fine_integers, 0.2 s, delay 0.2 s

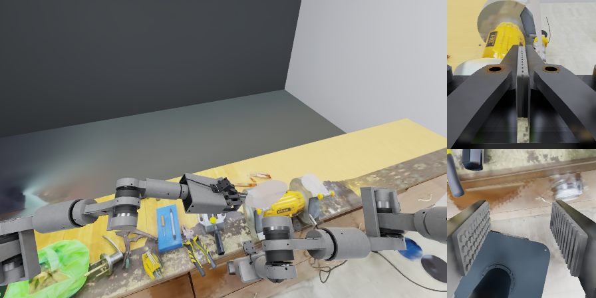R 329 -65 99, 42 9 -90, 21 -98 0, 47. L 437 -70 260, 29 -81 -51, -94 -33 -1, 0. Base. Camera 56 -2 761, 77 0 -64, 0 -100 0
32889,-6547,9921,-30025,-3235,-6722,4732,43693,-7028,26034,18906,-13487,10846,0,0,0,0

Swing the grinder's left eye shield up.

32891,-6533,9922,-30031,-3242,-6720,5004,41885,-7824,27057,18801,-13426,10946,0,0,0,-3
